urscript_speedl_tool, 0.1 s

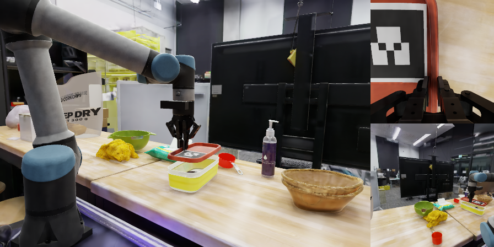R -6 186 852, 0 100 0, -90 0 44, 10. Camera 308, 0 13 99, 100 -2 0

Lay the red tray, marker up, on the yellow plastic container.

speedl(in_tool([0.000, 0.000, 0.000, 0.00, 0.00, -0.02]), a=5)
rq_move(255)
